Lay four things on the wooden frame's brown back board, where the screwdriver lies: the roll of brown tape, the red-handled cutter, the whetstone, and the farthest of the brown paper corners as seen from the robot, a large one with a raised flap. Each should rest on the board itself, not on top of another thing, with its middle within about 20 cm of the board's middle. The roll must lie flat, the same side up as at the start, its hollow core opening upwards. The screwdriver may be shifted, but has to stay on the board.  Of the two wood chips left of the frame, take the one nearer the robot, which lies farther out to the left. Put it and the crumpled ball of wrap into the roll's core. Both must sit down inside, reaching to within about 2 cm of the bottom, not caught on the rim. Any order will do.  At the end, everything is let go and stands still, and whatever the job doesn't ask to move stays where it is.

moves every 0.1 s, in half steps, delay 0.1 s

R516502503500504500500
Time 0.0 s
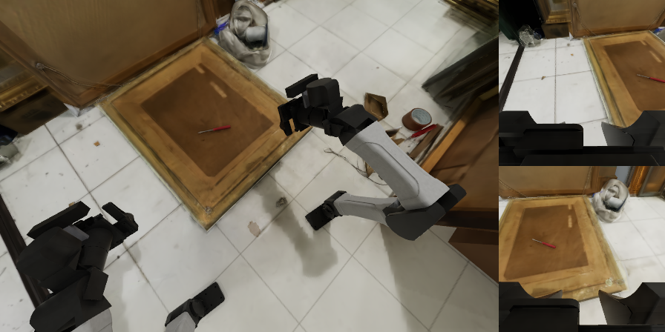C570 R538639341460567562584499555073 L408638256458566562583501555074

R531502504500508500500
R568506507500518500500
R597514510500526500500
R631524510499534498494
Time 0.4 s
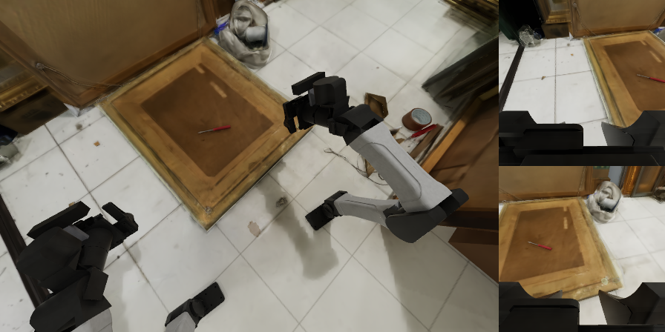C570 R544638343464566566587499549073 L408638256458566562583501555074

R649530512499538496494
R658532513499540496494
R658532513497538497500
R656532514497536499494
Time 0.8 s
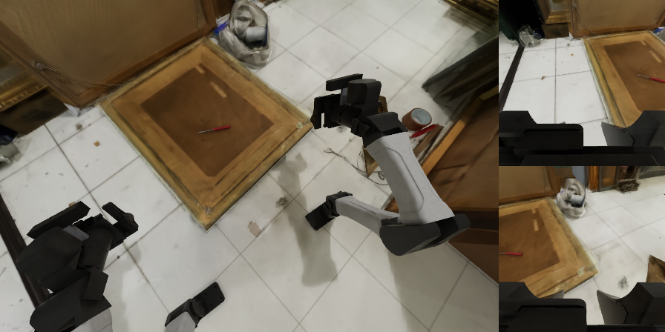C570 R574640346486565575598499520062 L408638256458566562583501555074

R655532517499536498500
R651532518499534498495
R650534520499534498500
R651538524498534501494
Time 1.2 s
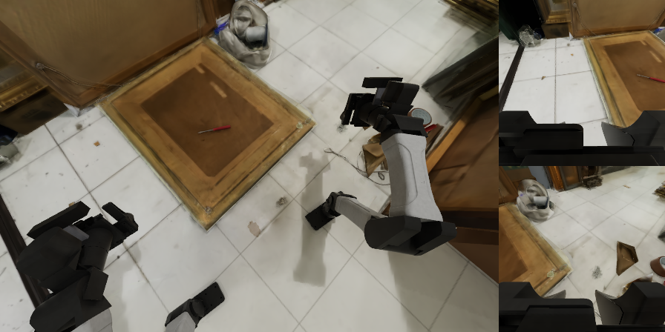C570 R598642348504564577600498497058 L408638256458566562583501555074

R654536525498536501500
R656528527500536500494
R658516532504538499500
R663508535507538495500
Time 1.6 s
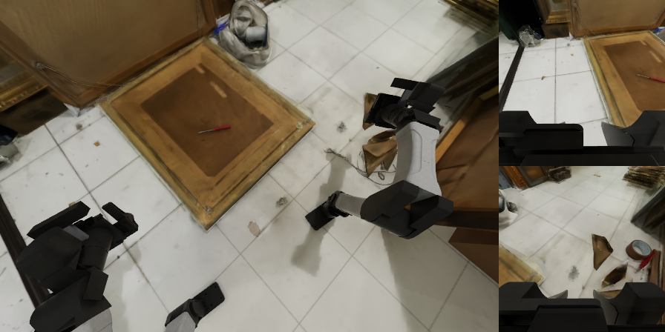C570 R628648351523566571595500469050 L408638256458566562583501555074

R665510534507540495500
R668520529505540496495
R669530526504542499495
R668540524504542499500
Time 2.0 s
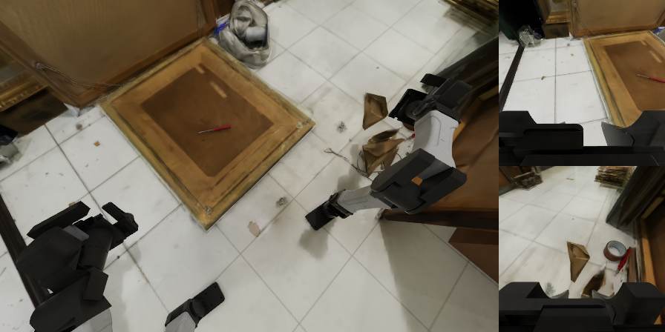C570 R654651356538564567587499451041 L408638256458566562583501555074

R668546523502540499500
R665554521502538499500
R662558518502536499500
R650562516502534499500
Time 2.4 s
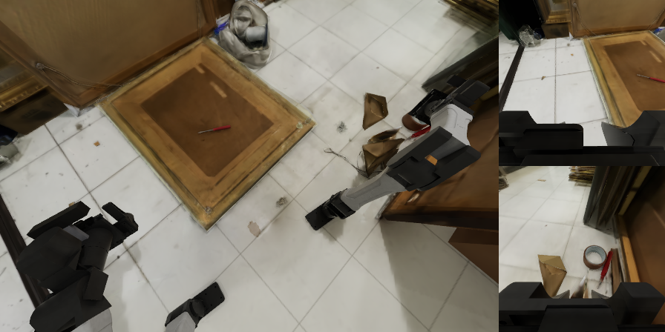C570 R678657359549563560577499437043 L408638256458566562583501555074

R638564512503530501500
R619560510501526502500
R605556507501524502500
R582550502499520503500
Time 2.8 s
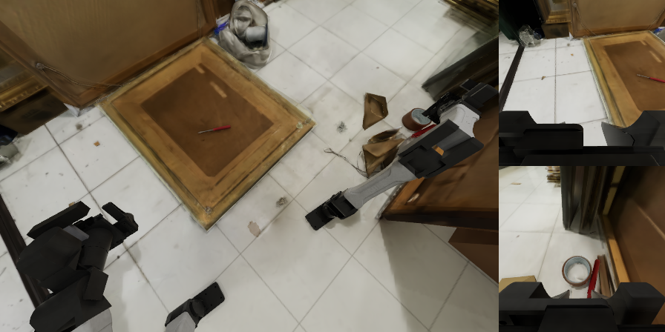C570 R700665363558562553568500426043 L408638256458566562583501555074

R564550500498516505500
R543546495496514506500
R527546492495510508500
R510546488493508509500
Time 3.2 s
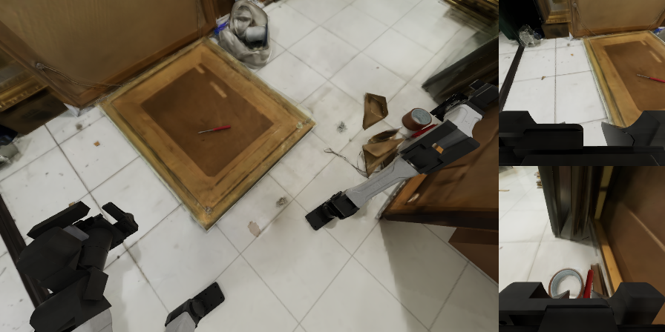C570 R711667365563559550562500422043 L408638256458566562583501555074

R503542486493506509500
R499542485493506509500
R499542485493506509500
R499542485493504509500
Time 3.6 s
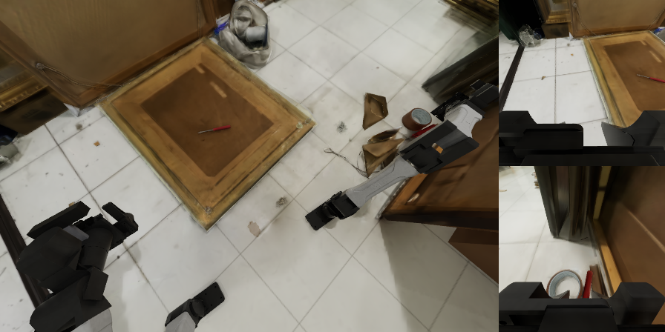C570 R712667365563559550562500421043 L408638256458566562583501555074

R500542487493504509500
R498538488495504508500
R498530490496504508500
R498512494
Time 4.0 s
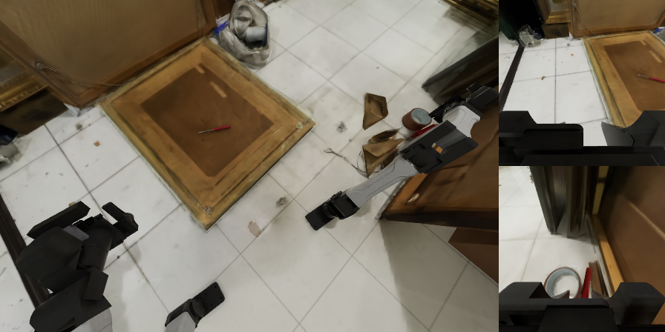C570 R711671364562562548561500420043 L408638256458566562583501555074

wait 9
R501500504
R502502506498498501500
R503510509
R505516513
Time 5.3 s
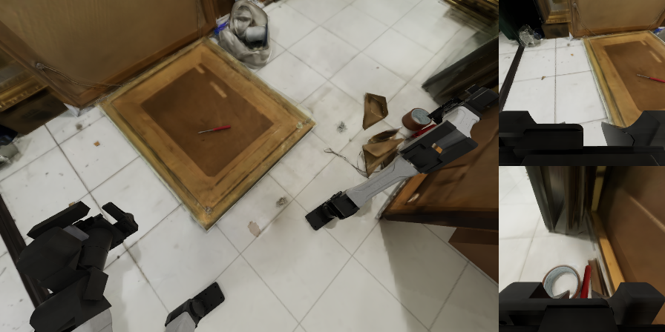C570 R712672363562563547560501420043 L408638256458566562583501555074

R508530516497498503500
R512538517495498504500
R515544518496498506500
R512546517494498506500
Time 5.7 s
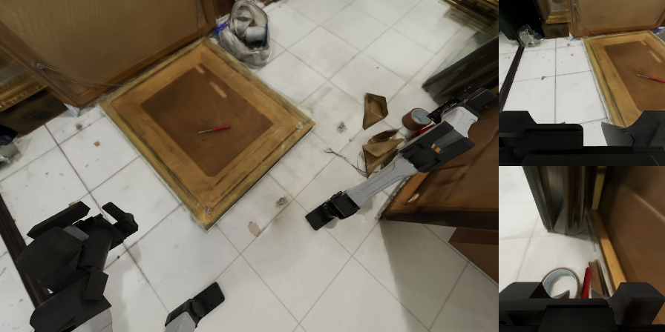C570 R714677365561564546560501420043 L408638256458566562583501555074

R511546513494498506500
R509542514495498504500
R505538509
R505534509
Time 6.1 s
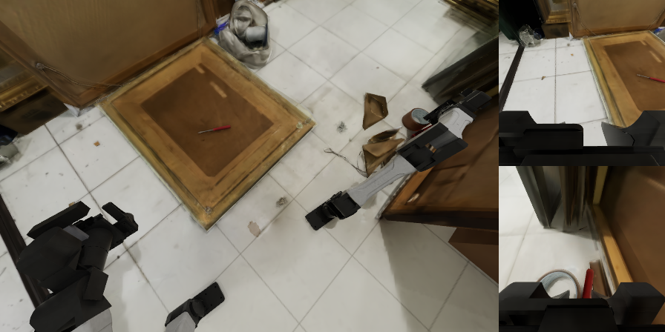C570 R716683367560566545560501420043 L408638256458566562583501555074

R505524509
R508516510
R505508509
R505504509
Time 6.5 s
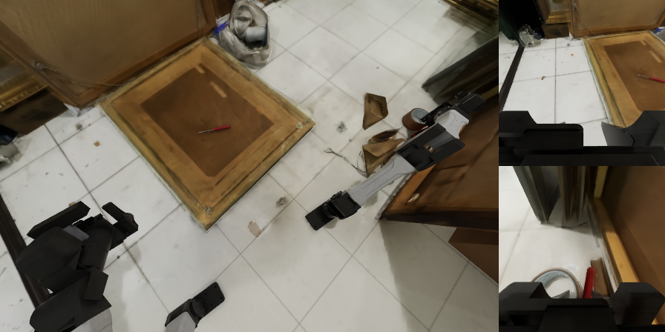C570 R716686367559568544560501420043 L408638256458566562583501555074

R505502507
R505502507
R505502507499498498460
R505502507499498498460
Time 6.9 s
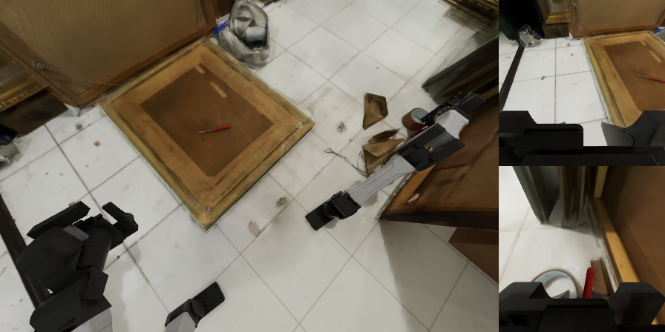C570 R717686367559567545560501420030 L408638256458566562583501555074

R502504506499498498470
R499506503498498501489
R498506501498498501489
R498506501498498501489
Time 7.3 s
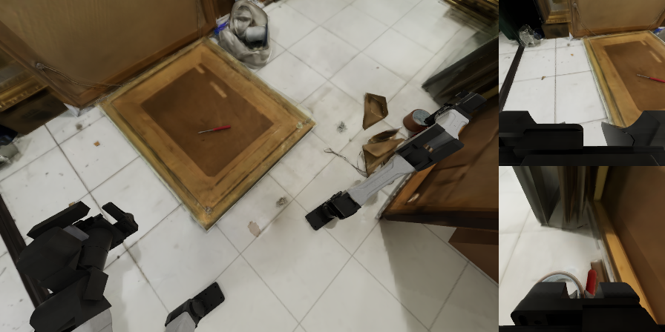C570 R717686368560567545560501420012 L408638256458566562583501555074

R496506501
R496506501
R496488501
R495472504
R493442505
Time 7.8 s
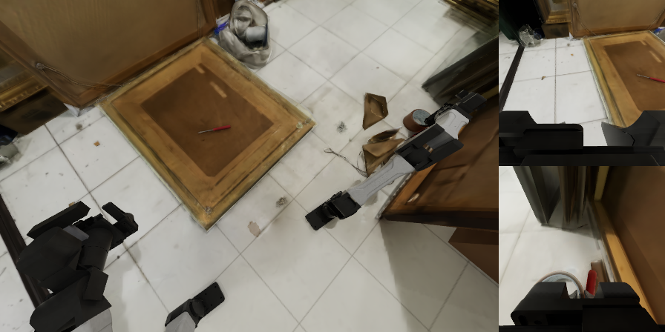C570 R717686368559567545560500420012 L408638256458566562583501555074

R489412506
R479382501
R471366496505502496490
R455366482
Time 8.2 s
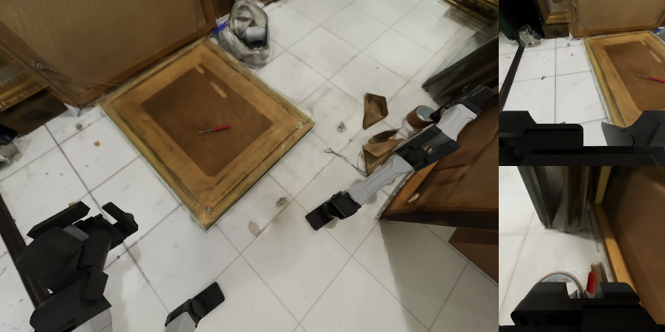C570 R716678368558569544561499421012 L408638256458566562583501555074

R446348475505502496490
R462350482509502490490
R470348487512502487490
R475362490513502489490
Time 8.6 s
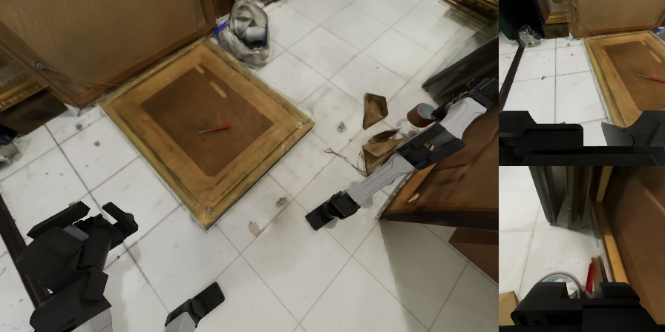C570 R710667366556571543561499421012 L408638256458566562583501555074

R474394488510504492490
R477408489509504495490
R483412493510504492490
R486414497512502491490
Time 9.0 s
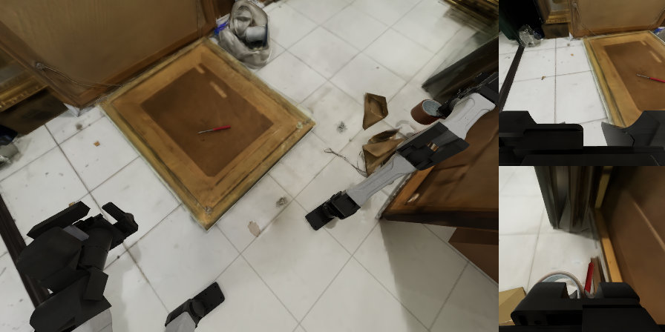C570 R707664364555573541561498421012 L408638256458566562583501555074

R491410499513504489490
R494410500515504488490
R496410499515504488490
R496410501515502488490
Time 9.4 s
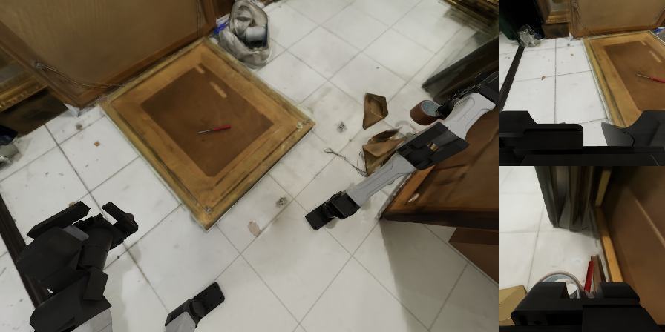C570 R706663364555573541561498421012 L408638256458566562583501555074

R496416501515502488490
R496434501512502491490
R499462503509502495490
R501490504
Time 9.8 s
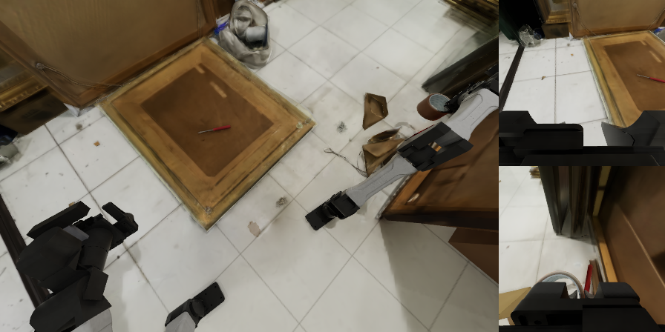C570 R706653364559568544560500420012 L408638256458566562583501555074

R504514505
R501520504
R503516503
R503514503
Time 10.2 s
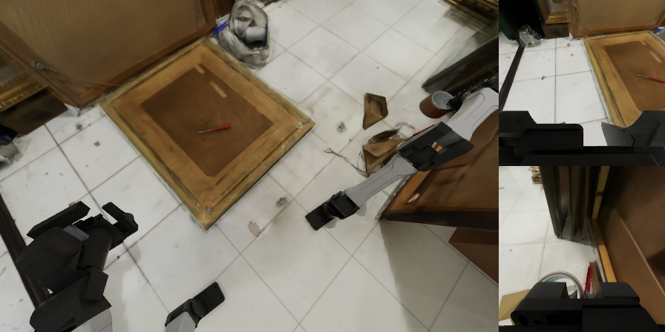C570 R706651364560566545560500420012 L408638256458566562583501555074

R503514503
R503514501
R503514501
R503514501
R502512499
R500512500
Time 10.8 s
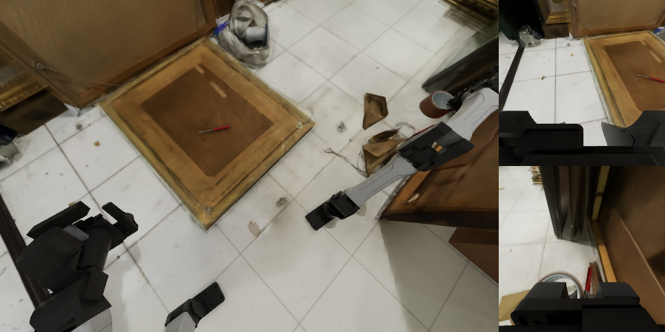C570 R706651364560566545560500420012 L408638256458566562583501555074

R502508499
R500504500
hold
hold
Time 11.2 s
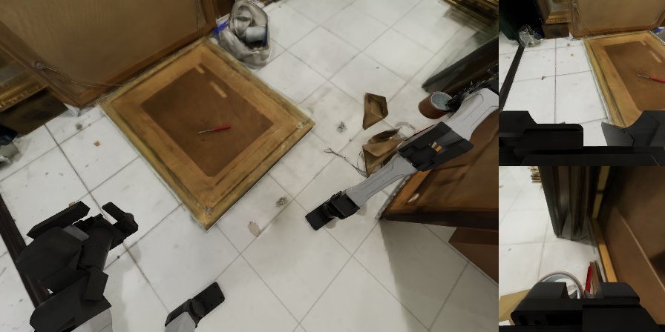C570 R706653364559567545560500420012 L408638256458566563583501555074

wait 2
R487496511500496500490
R473494520499492498490
R442488544499484498490
R414480563499478498490
R382450581503470497490
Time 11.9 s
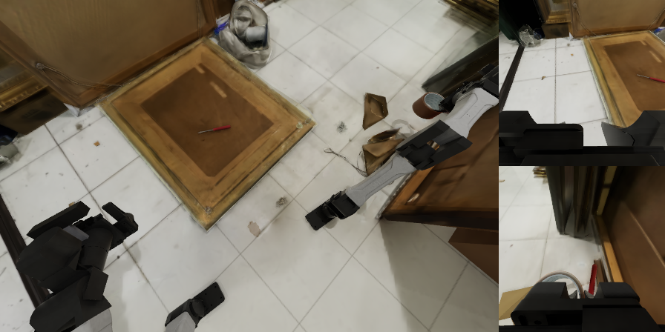C570 R700659369554571545564500423012 L408637256458566563583501555074

R366418593507466491490
R353400589511462490490
R347400583511460490490
R344416569510460492490
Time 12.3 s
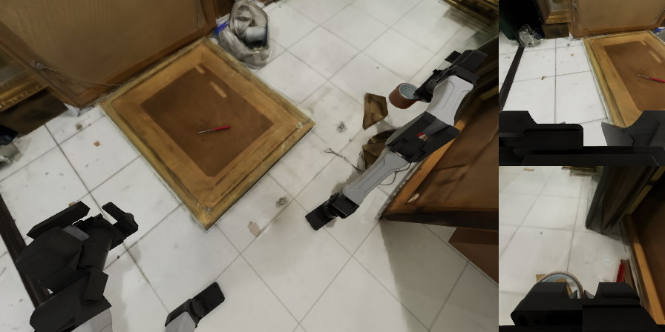C570 R680656384546571554576500435012 L408637256458566563583501555074

R343432561508462493490
R339446549507460495490
R338450546507460495490
R335448538509460495490
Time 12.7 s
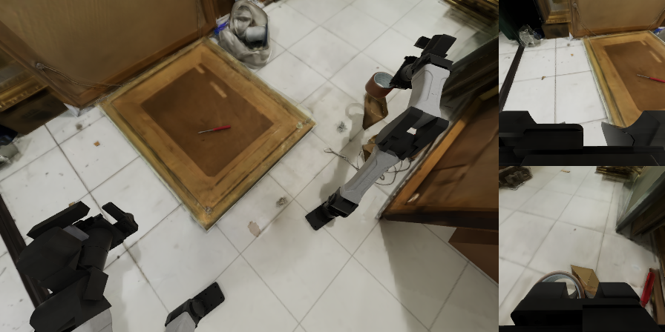C570 R653653396533571563588501453012 L408637256458566563583501555074

R334446534511460494490
R331446527512460493490
R333446526513460495490
R333450522513460495490
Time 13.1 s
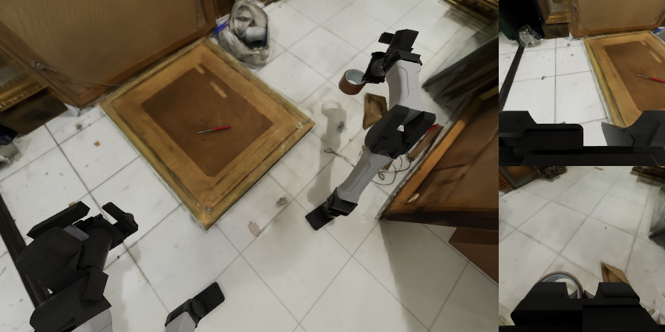C570 R620653403516571568597500476012 L408637256458566563583501555074

R335452519514460497490
R334458506512460498490
R332458501512460498490
R333458490512460498490
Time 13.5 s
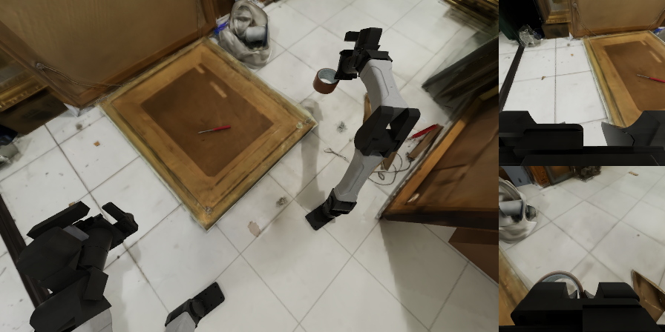C570 R591654407501571570600500498012 L408637256458566563583501555074

R333458484513460500490
R336460474511460500490
R338460469511460502490
R339464460511460502490
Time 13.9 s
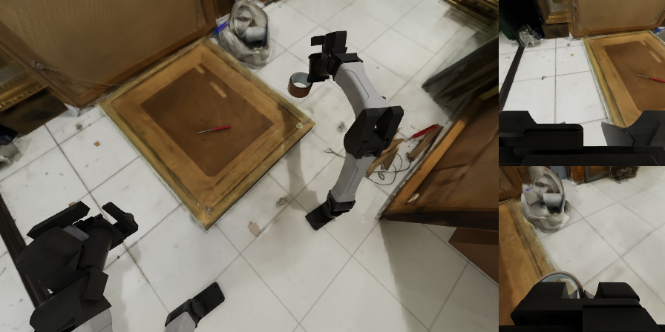C570 R562656404485571569598501520012 L408637256458566563583501555074

R341466453511460502490
R339468449511460502490
R339466449512460504490
R341468449512462504490
